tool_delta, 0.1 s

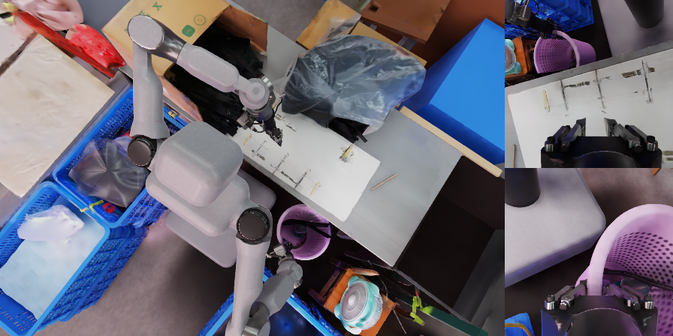R 144 1623 -74, -2 91 41, 87 -18 46, 14. L 99 1212 313, 31 90 -30, -58 43 69, 26. Camera 1372, 0 98 17, 100 0 0

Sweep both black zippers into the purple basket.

R499505529492497517486 L500500500500500500501
